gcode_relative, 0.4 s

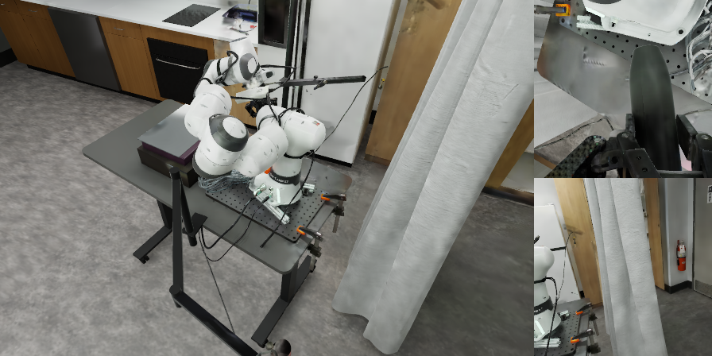R 133 181 255, 6 -32 -94, -39 86 -32, 41. Camera -857 -468 1075, 60 39 -70, 55 -84 0

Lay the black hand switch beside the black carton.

G91 G1 X27.9 Y38.1 Z-34.1 A1.8 B9.4 C10.3 S2.0
